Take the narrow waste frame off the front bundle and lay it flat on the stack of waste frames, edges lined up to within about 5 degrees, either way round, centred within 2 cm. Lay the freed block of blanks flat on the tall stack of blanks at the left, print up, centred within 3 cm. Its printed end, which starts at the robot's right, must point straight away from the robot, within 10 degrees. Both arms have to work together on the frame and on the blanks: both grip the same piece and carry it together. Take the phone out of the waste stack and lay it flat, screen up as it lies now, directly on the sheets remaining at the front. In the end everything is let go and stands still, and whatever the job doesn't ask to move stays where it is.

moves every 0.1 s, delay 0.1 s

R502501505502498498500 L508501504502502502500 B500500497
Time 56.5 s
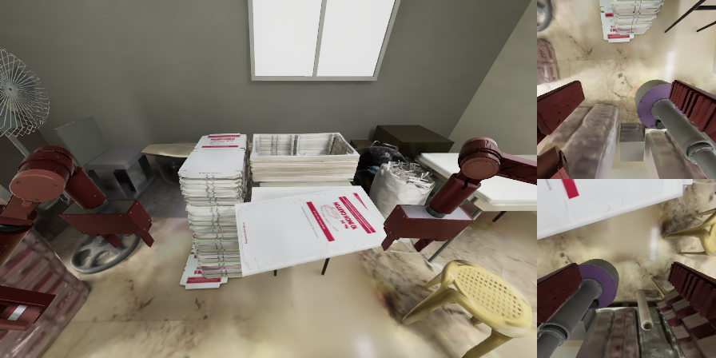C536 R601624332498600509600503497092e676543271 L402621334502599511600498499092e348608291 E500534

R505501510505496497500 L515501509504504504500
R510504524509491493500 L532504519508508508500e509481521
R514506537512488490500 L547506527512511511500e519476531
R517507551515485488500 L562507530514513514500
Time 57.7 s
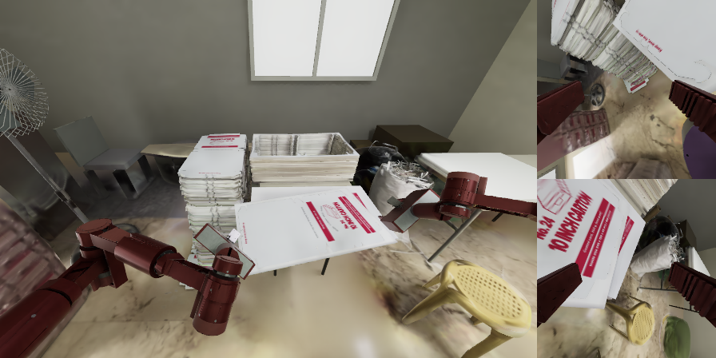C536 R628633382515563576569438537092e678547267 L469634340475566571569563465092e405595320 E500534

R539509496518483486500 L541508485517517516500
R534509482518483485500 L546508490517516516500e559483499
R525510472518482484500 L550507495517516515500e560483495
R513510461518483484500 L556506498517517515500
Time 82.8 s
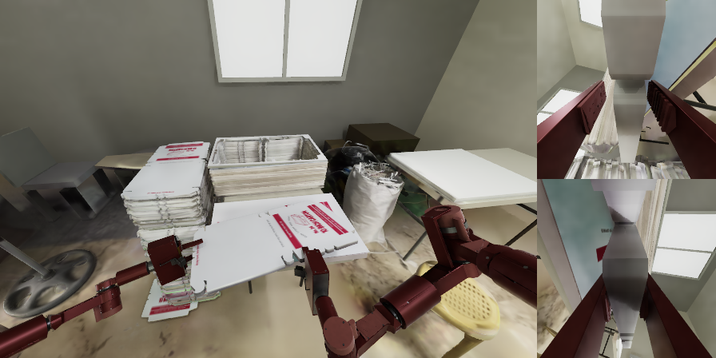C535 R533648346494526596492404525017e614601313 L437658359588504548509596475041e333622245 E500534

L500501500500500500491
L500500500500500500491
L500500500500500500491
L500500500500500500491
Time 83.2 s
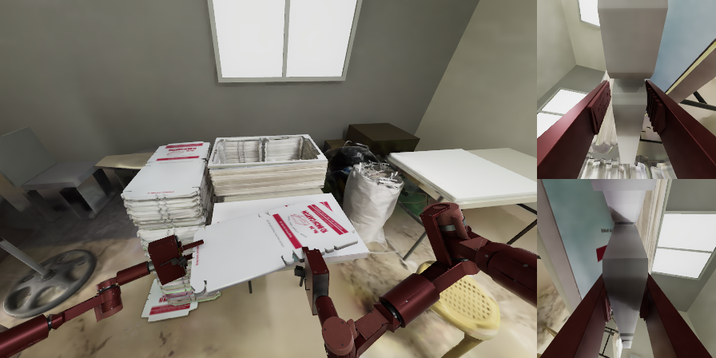C535 R533648346494526596492404525017e613600314 L437659359588504548509596475030e334622246 E500534

L501500500500500500491
L500500501500500500491
L500500500500500500491
L500500500500500500491
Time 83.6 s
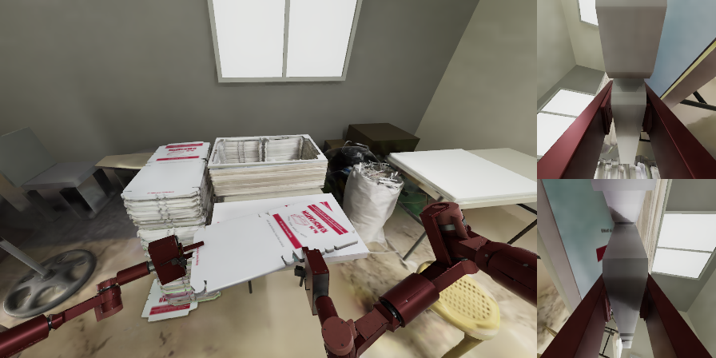C535 R533648346494526596492404525017e613600314 L437659359588505548508596475017e334622246 E500534

L500500500500500500492
L500500500500500500495
L500500500500500500495
L500500500500500500505
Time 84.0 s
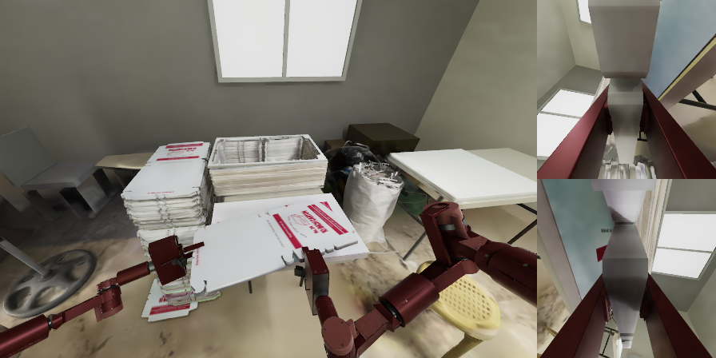C535 R533648346494526596492404525017e613599314 L437659359588505548508597475017e334622246 E500534

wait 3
R500499499 L500498500
R500498499 L501497500
R500496499501500500500 L500495500501500500500
R500494499502500500500 L500493499502500500500
R500491500503500500500e492490506 L500489500503500501500
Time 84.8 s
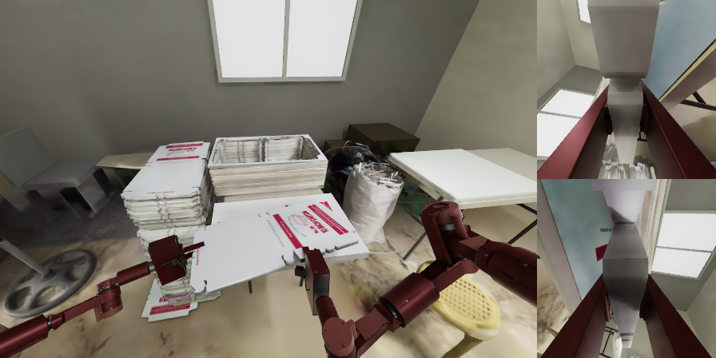C535 R533647346494525597492403525017e612598315 L438658358588505548508596475017e333621245 E500534

R500488500504500500500e491487507 L501485501504500501500
R499484502504500500500 L500479503505500501500
R500482504505500501500 L500476505506500502500
R500479506506500501500 L499472507507500502500
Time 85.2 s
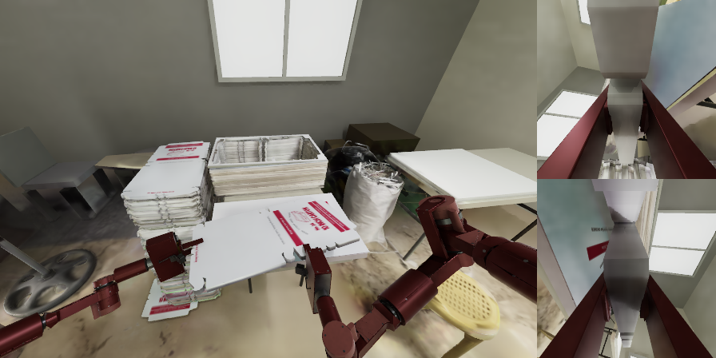C535 R533641346494519598493402519017e610594317 L438651359587504548507598480017e331619245 E500534

R500477507506500501500e495482507 L499469508507500502500
R499474508506499501500e495478508 L499466509507500503500
R499473508506499501500 L499465510507500503500
R499472509506500502500 L499463510507500502500
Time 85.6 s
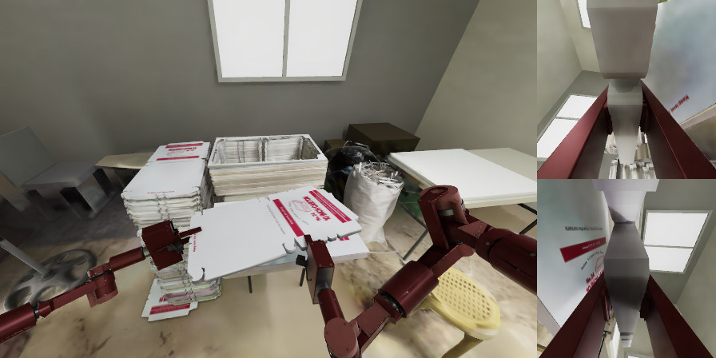C535 R533631349494511599496401511018e609588319 L437637363587502548504599488017e329615247 E500534

R499471509506500502500 L499461510507500502500
R499470509506500501500e496475506 L499461510507500502500
R499469510505500501500e495472506 L499461510507500502500
R499473508505500501500 L499467509506500502500
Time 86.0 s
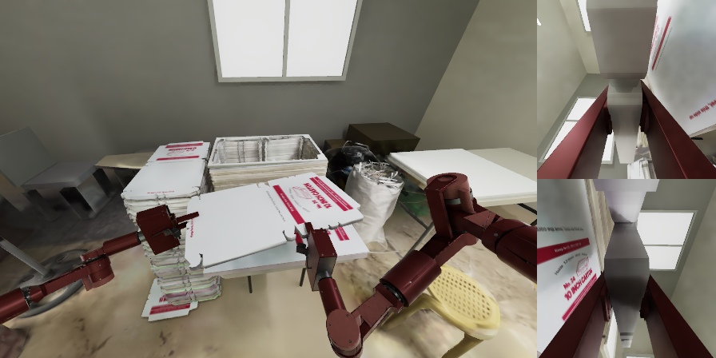C535 R533619353494503600498400503018e608581321 L437622368587500549502600496017e326610251 E500534

R499478507504500501500 L499471507505500502500
R499484505503500501500 L499479504504500502500
R500488503e496487502 L499486503503500502500
R500494501e496489502 L500493502e501502501
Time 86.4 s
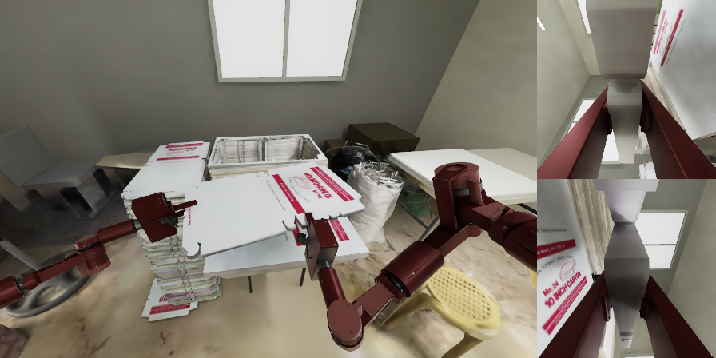C535 R533613356494499600500400499018e608575322 L437613370587500549500600500017e325607253 E500534

R499496500 L500496501e502505500
R500498500
hold
R499498500
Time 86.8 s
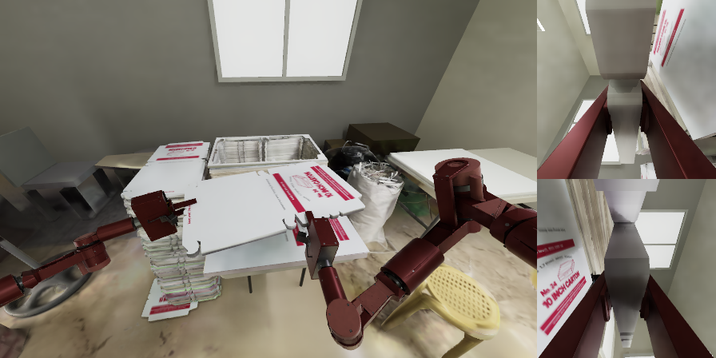C535 R533612356494499600500400499018e607573323 L437613370587500549500600500017e325607253 E500534

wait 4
B503498506
B505497511
B507497516
B508496519
B509496521
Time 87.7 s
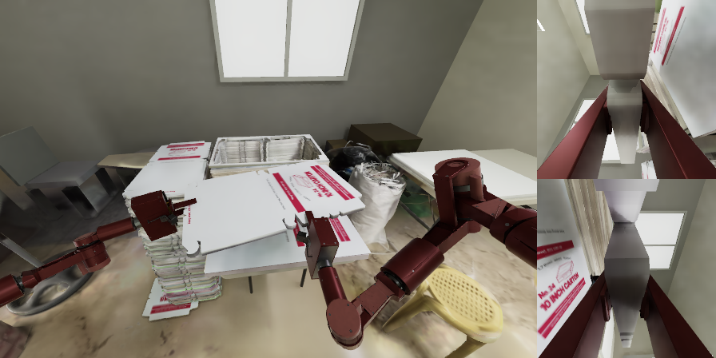C535 R532612356493499600500400499018e607573324 L436613370587500549500600501017e325607252 E500534

B509496521
B509496521
B509496522
B509495521
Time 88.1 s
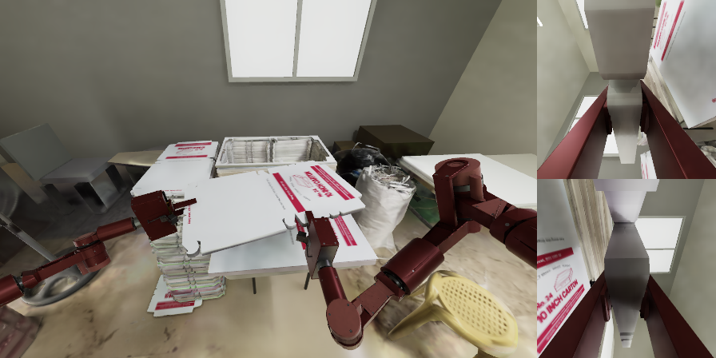C535 R529605357491499600500400499018e605566325 L433605368586500551499600501017e324600249 E500534

B509495522
B510495522
B510495522
B510495521
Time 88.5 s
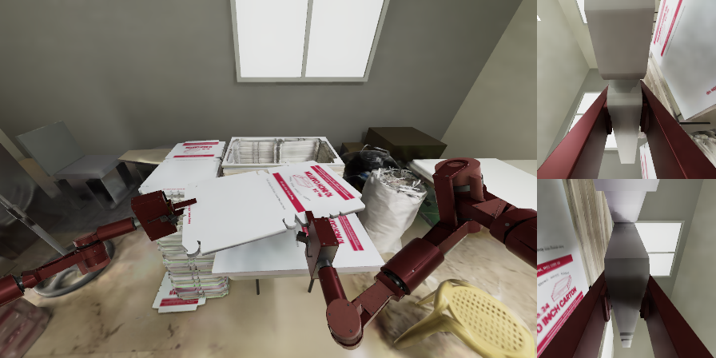C535 R531615360492499600500400499018e606577328 L435616373587500550499600501017e325610254 E500534

B509496521
B509496521
B509496521
B509495522
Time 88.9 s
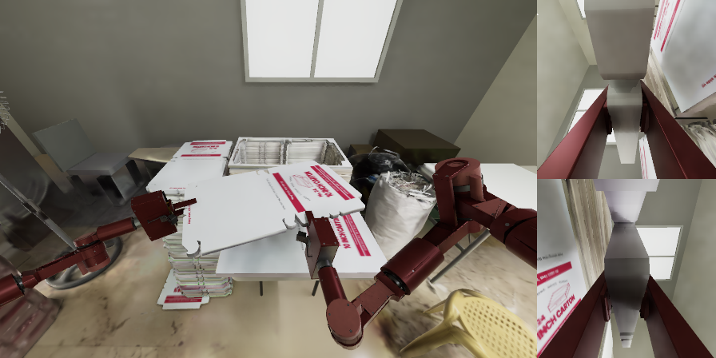C535 R535611360492499600500400499018e610572328 L439611373587500550499600501017e329606254 E500534

B509495522
B509495522
B509495522
B509495521
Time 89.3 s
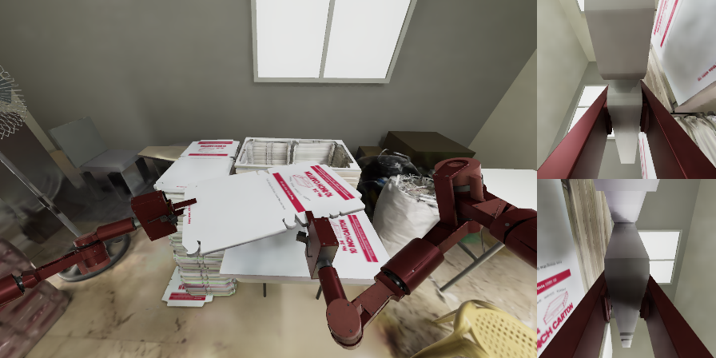C535 R531611358492499600500400499018e607572326 L435611371586500550499600501017e326606252 E500534

B509495521
B509495521
B509496522
B509496522
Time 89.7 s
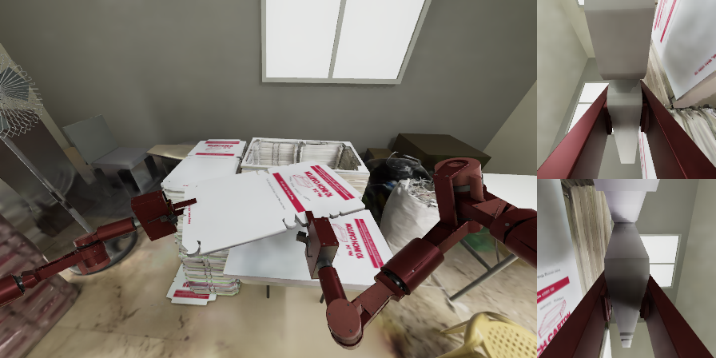C535 R530611356491499600500400499018e605572325 L434611368586500551499600501017e325606249 E500534

B509496522
B509495521
B509495521
B509495521
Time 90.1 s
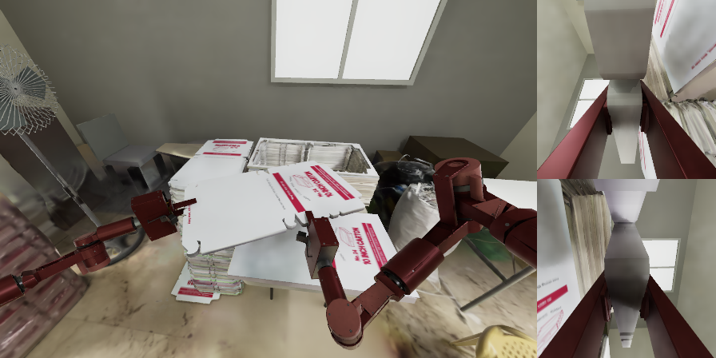C535 R529611356492499600500400499018e604573324 L433612369587500550499600501017e324606250 E500534

B509495521
B509495522
B509495522
B509495522
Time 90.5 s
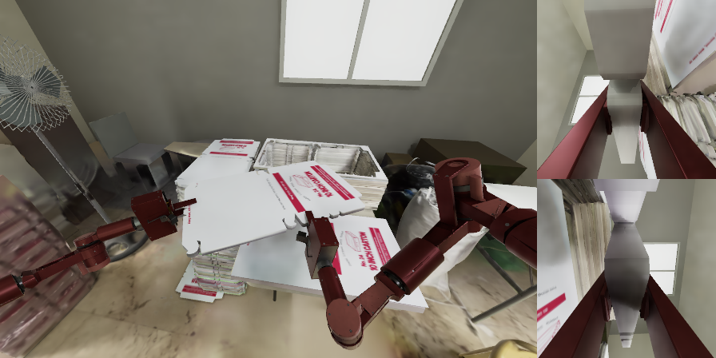C535 R535615354492499600500400499018e610576322 L439615366586500550499600501018e330610247 E500534

B509495522
B509495521
B509495521
B509495521
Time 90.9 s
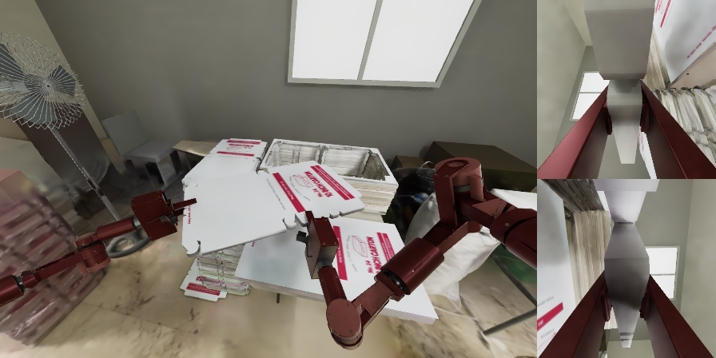C535 R530610358492499600500400499018e605571325 L434610371587500550499600501018e324605253 E500534

B509495521
B509495522
B509495522
B509495522
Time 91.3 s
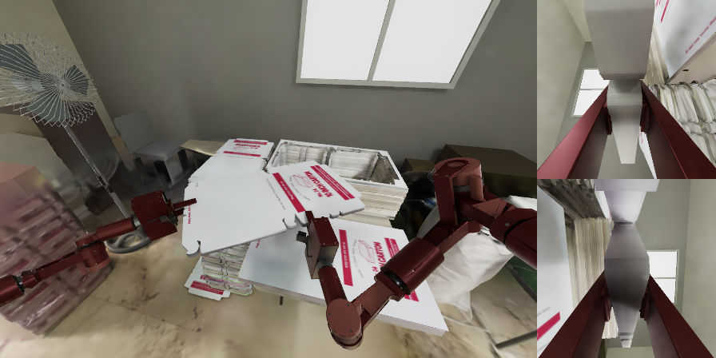C536 R533613356492499600500400499018e608574324 L437613368586500550499600501018e328608249 E500534

B509495522
B509495522
B509495521
B509495521
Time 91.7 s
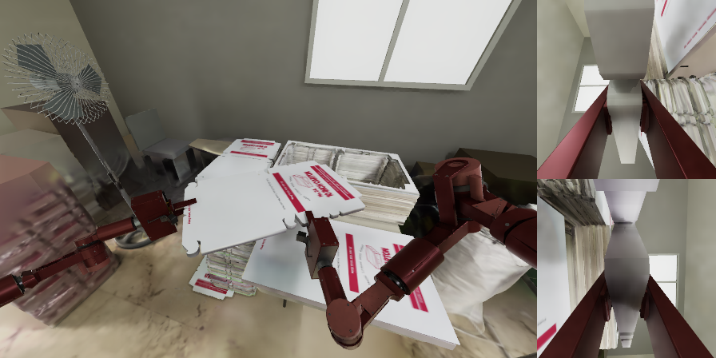C535 R530613357492499600500400499018e605574325 L434613370587500550499600501018e324608251 E500534

B509495521
B509495521
B509495522
B508495522
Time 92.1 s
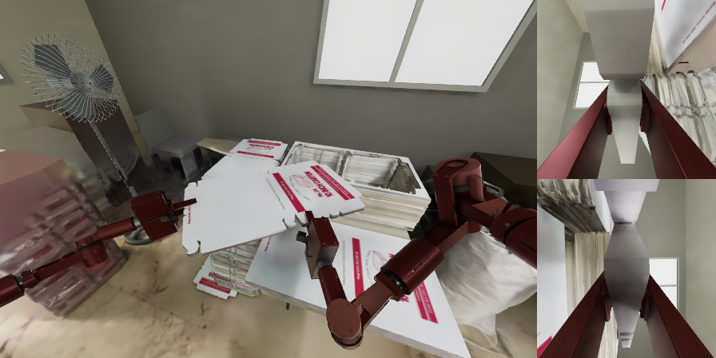C536 R530612358492499600500400499018e605573326 L434612370586500550499600501018e325607251 E500534

B508495522
B508495522
B509495521
B509495521
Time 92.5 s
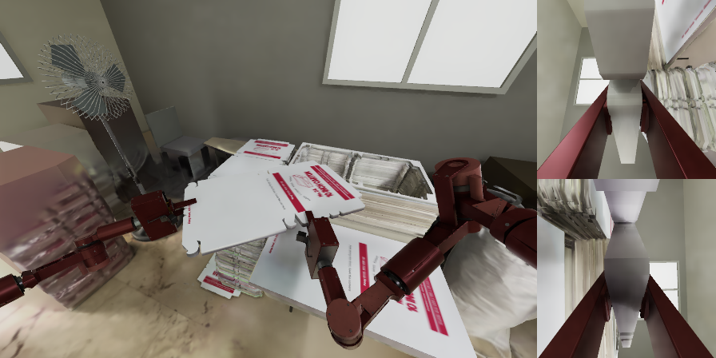C535 R532614357492499600500400499018e607575325 L436614370587500550499600501018e326609252 E500534

B509495521
B509495521
B509495522
B508495522
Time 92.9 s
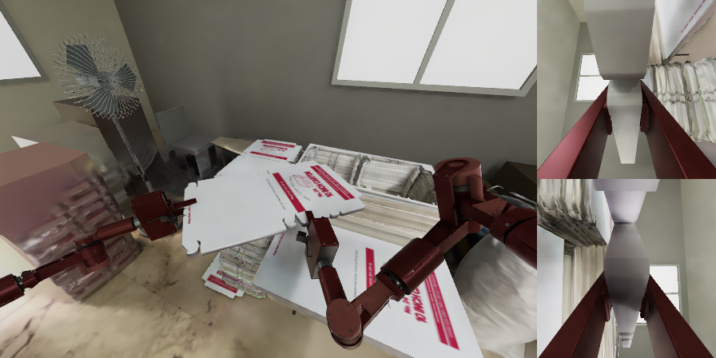C536 R532611357491499600500400499018e607573325 L436612368586500551499600501018e328606248 E500534

B508495522
B508495522
B509495521
B509495521
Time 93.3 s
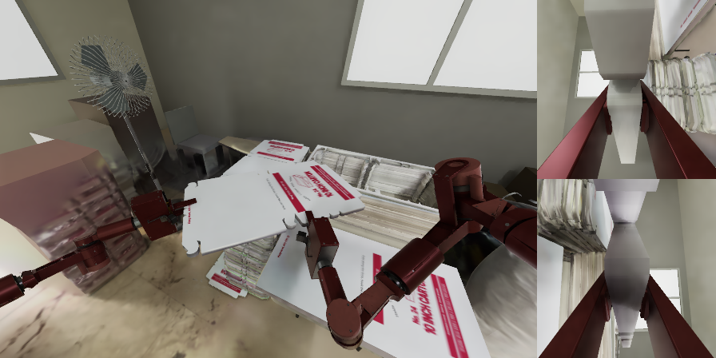C535 R532612356492499600500400499018e607573324 L436612368586500550499600501018e327607249 E500534

B509495521
B509495521
B509495521
B509496522
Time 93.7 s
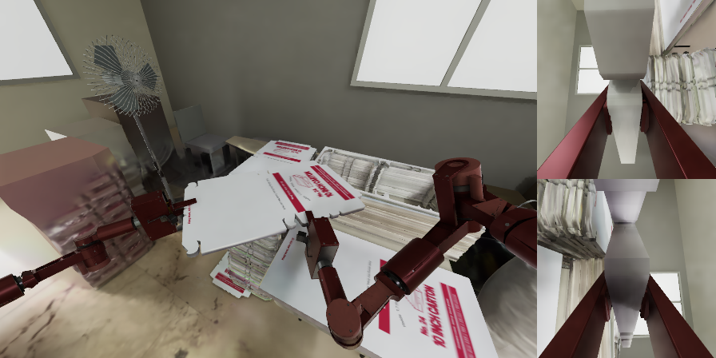C536 R530614355492499600500400499018e605575322 L434614368587500550499600501018e324609250 E500534

B509496522
B508496522
B509496522
B509496521
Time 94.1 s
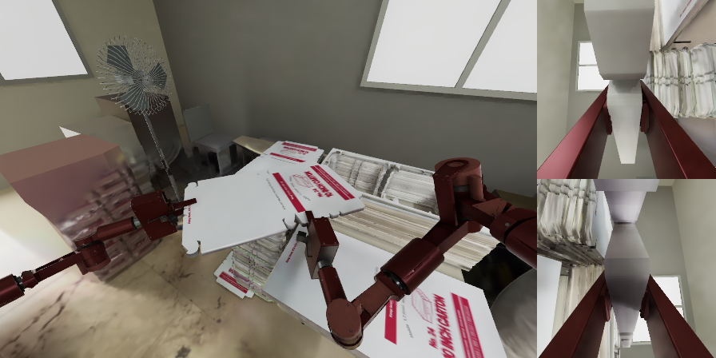C535 R533611358490499600500400499018e609572327 L437611369586500551499600501018e329606249 E500534

B509496521
B509497521
B510497521
B510497522
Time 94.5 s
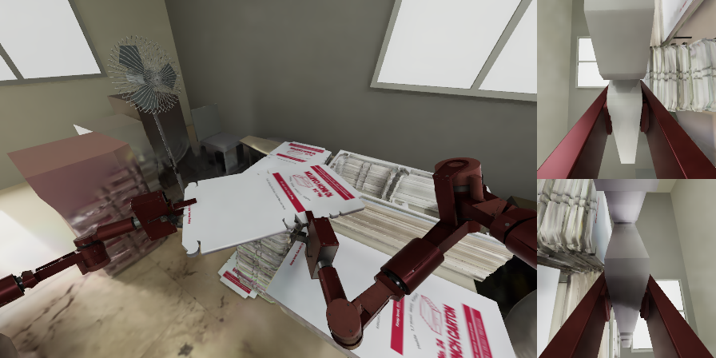C535 R533611358490499600500400499018e609572327 L437611369586500551499600501018e329606249 E500534

B510497522
B510497522
B510497522
B509497521
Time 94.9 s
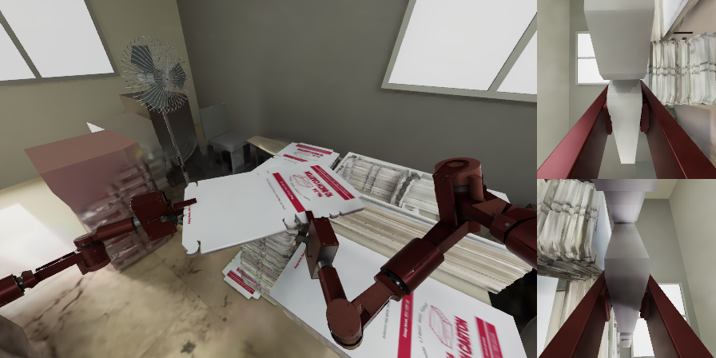C535 R536614360491499600500400499018e611575328 L440614371586500551499600501018e332609251 E500534

B509497521
B509496521
B510496521
B510496522
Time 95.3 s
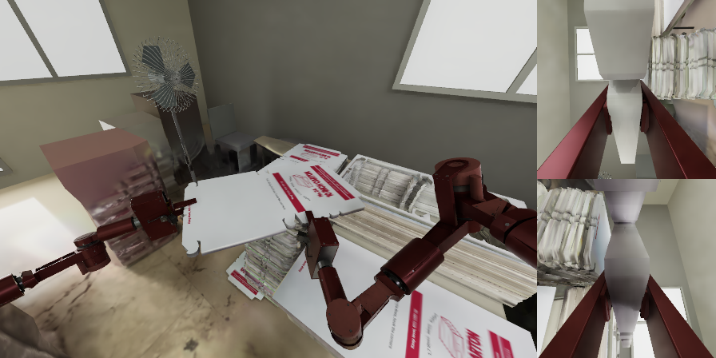C535 R533613357491499600500400499018e608574325 L436613369586500551499600501018e328608249 E500534

B508498516
B505499510
B503500506
hold
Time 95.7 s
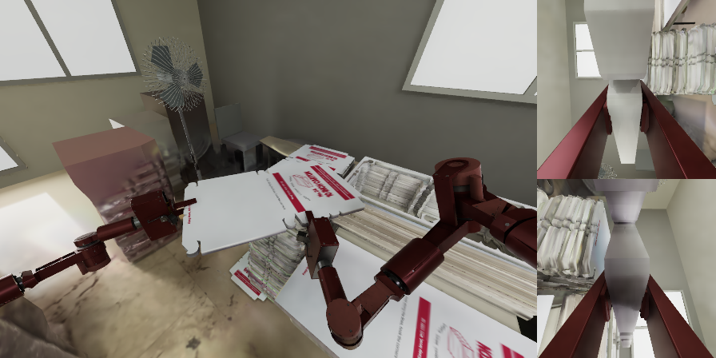C535 R533612357492499600500400499018e609573325 L437612370587500550499600501018e327607252 E500534

hold
hold
hold
hold
E360531
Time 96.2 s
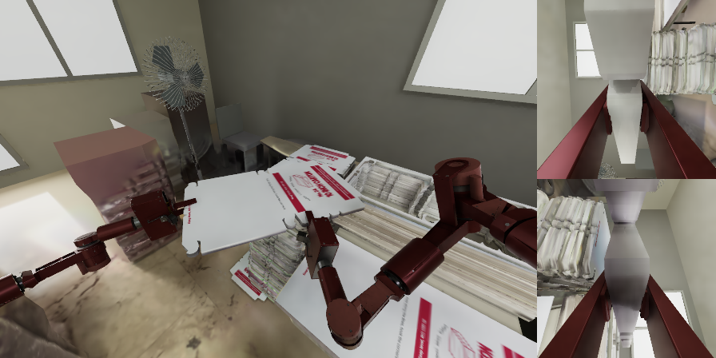C535 R534612357493499600500400499018e609573325 L438612371587500550499600501018e327607252 E493535

E360531
E405512
E474501
hold
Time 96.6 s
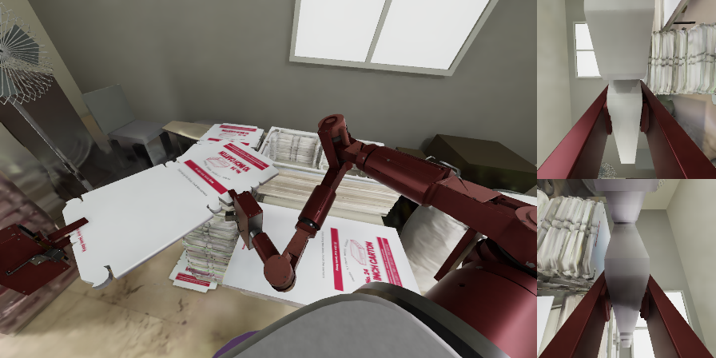C540 R477609359448499585501400499018e559570364 L386609327555500584499600500018e342604171 E472540

hold
R500500505500498500500 L502500500501499500500
R500500511500497500500 L504500501501498500500
R501501521500495500500 L508500504500495500500
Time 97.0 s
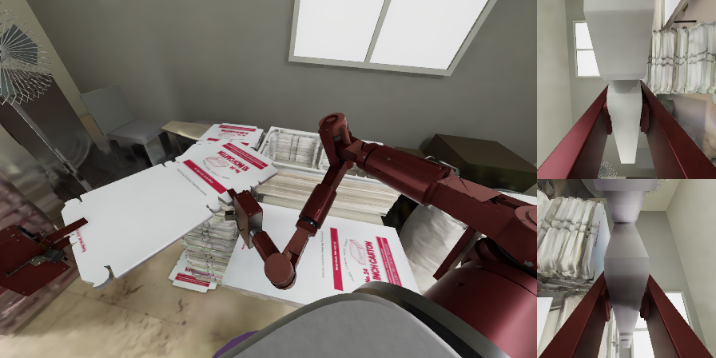C540 R476609361445499584500400499017e562566366 L386609327553500585499600501018e343605170 E472540

R501501529500493501500e528470509 L511500505499492500500
R500501539500490501500e537460509 L516501507499490500500
R499501546500488500500 L519501509499488500500
R499501551500488500500 L522501510499488500500
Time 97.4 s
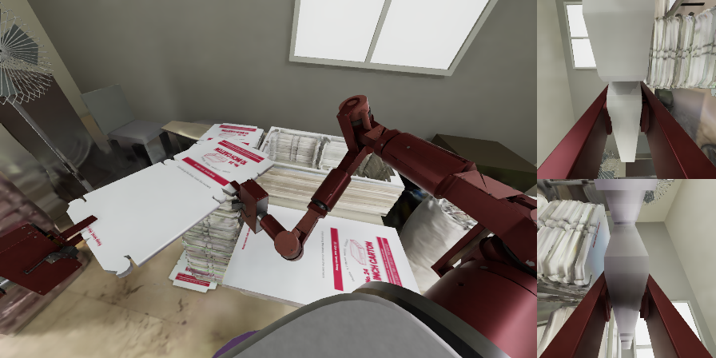C540 R476611376434500575501400501018e577555369 L391610330538501592498600499018e348613170 E472540

R499501553500487500500 L524500512499488500500
R498500554499487500500 L526498514499487500500
R497499554499487500500e529477496 L527497515499487499500
R496499552500487501500e520486497 L527497516499487499500
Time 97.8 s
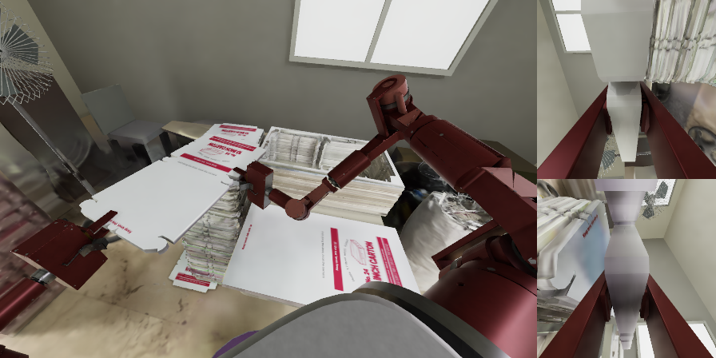C540 R475613399420501560501400504018e593544369 L401610336519504598498600497018e360627176 E472540

R495499550500488501500 L527497517500488500500
R496501543499490500500 L523497515499490500500
R497504535498492500500 L520497513498492500500
R498508525497495501500 L515499510498495500500
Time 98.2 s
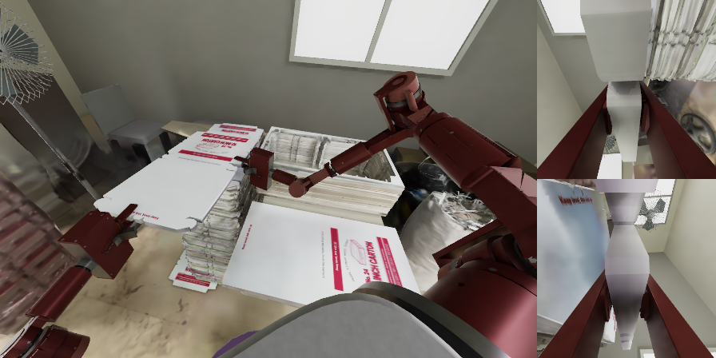C541 R469615415411502545501400506018e594543368 L407610341502507600498600493018e371639186 E472540

R498510517497497501500 L511500507497497500500
R499512508497499501500 L506501505497498500500
R501513503497500501500 L503501503497500500500
R501512501497500501500 L502502502497501499500
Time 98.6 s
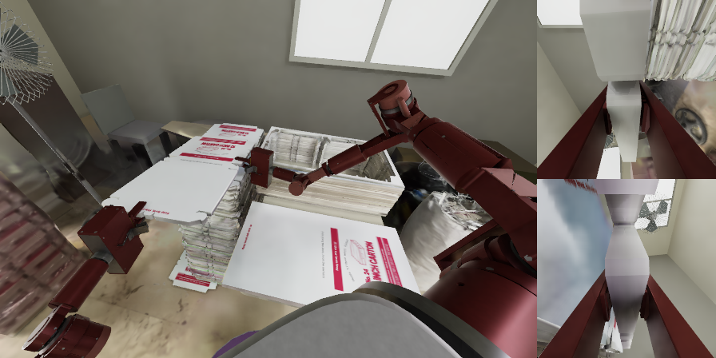C541 R469621419409504542501401512018e594547368 L410612343499512599497599488018e373641193 E472540

R500510501497500501500 L501502502498500499500
R500507502 L501501501498500499500
R500505502498500500500 L501501501
R500503501 L501501501
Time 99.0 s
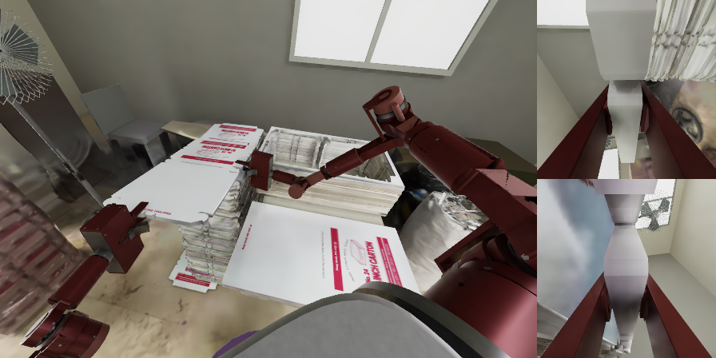C541 R469624420409505542502401514017e593550369 L410612344500515599498599485017e372640195 E472540

R500502501 L500502501499500499500
R500502500
hold
hold
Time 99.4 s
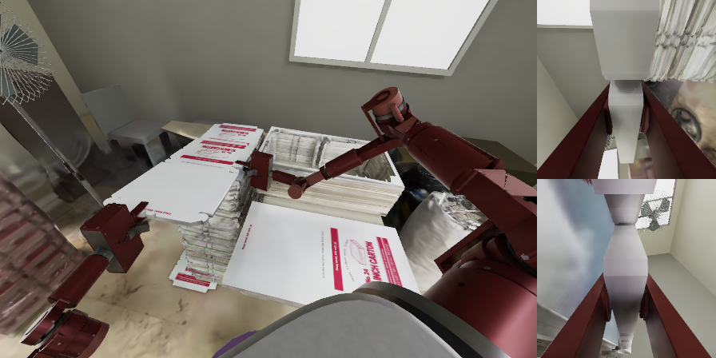C541 R469625420409504542502401514017e592551369 L410613344500516599498599484017e371639195 E472540

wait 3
R500500501 L501499500500500500507
hold
R500500499499500500514
R500500499499500500509
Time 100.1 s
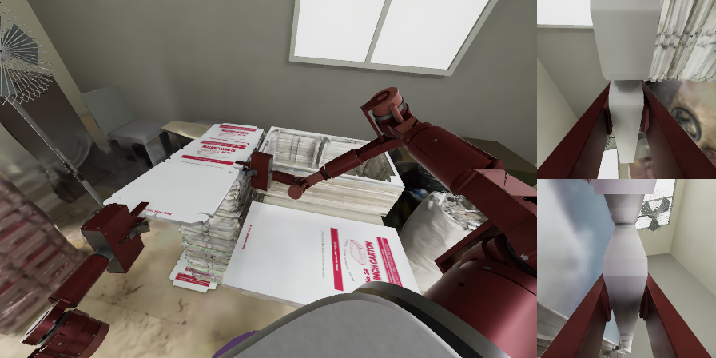C541 R469625420409505542502401515025e592551369 L410613344500516599498599484018e371639195 E472540

R499498491500500500511
R498497481500500500509
R496494467500500500506
R494492456
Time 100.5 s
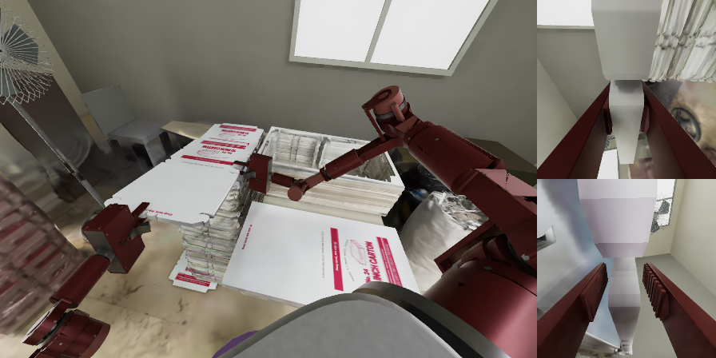C541 R467624411409505541502401515038e592549369 L410613344500516599498599484018e372639195 E472540

R493491449 Le505503499
R492490444 Le506503499
R492491442
R492490440
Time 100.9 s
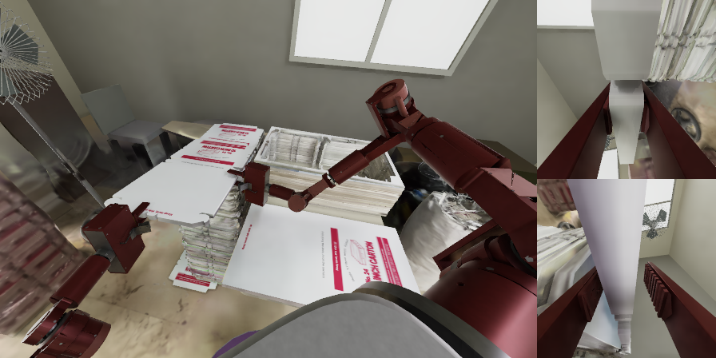C541 R464620388409504542502401514039e590547368 L411613344500516599498599484018e372640195 E472540

R492491441
R492491440
R493491446
R493493452
